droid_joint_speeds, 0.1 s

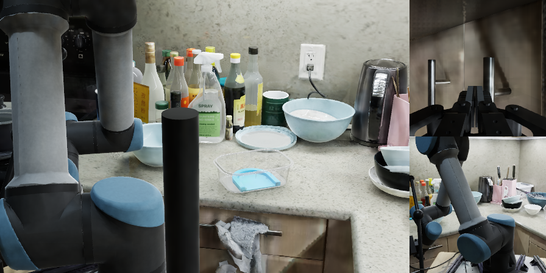R joints -122 -61 126 -18 91 -254, 139 464 -74, 38 57 -73, 60 45 66, 1. Camera -443 -673 631, 63 69 -37, 74 -67 0

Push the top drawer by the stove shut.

[0.05, -0.05, 0.07, -0.02, 0.04, 0.03, 1.00]
